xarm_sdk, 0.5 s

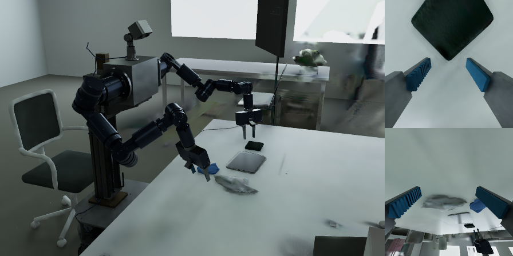R 496 -318 109, 20 31 -93, -86 51 -1, 92. L 576 375 46, 10 -10 -99, -70 -71 0, 58. Camera 953 -1675 852, -32 88 -34, 94 34 0
right.set_servo_cartesian([496.3, -318.1, 109.3, -179.3, 21.4, -120.7])
right.set_gripper_position(850)
left.set_servo_cartesian([576.2, 374.6, 46.5, -180.0, -8.3, -44.8])
left.set_gripper_position(533)

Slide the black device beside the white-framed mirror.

right.set_servo_cartesian([496.2, -318.0, 109.3, -179.3, 21.4, -120.6])
left.set_servo_cartesian([548.3, 403.3, 108.5, -180.4, -8.3, -44.4])
left.set_gripper_position(522)
